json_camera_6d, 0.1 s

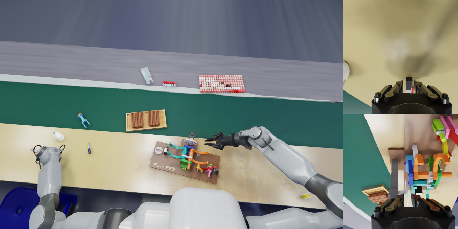R 192 158 1090, -68 16 71, -24 87 -44, 19. L -845 252 1251, -63 10 77, -38 82 -43, 25. Camera 1256, 1 -45 -90
{"right": {"position": [0.192, 0.158, 1.090], "rotation": [0.686, 0.472, 0.554, -0.245, 0.866, -0.435], "gripper": 0.019}, "left": {"position": [-0.845, 0.252, 1.251], "rotation": [0.674, 0.565, 0.477, -0.384, 0.819, -0.427], "gripper": 0.025}}

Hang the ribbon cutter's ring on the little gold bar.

{"right": {"position": [0.192, 0.158, 1.090], "rotation": [0.687, 0.471, 0.553, -0.243, 0.866, -0.436], "gripper": 0.020}, "left": {"position": [-0.845, 0.254, 1.252], "rotation": [0.675, 0.566, 0.474, -0.384, 0.818, -0.428], "gripper": 0.024}}
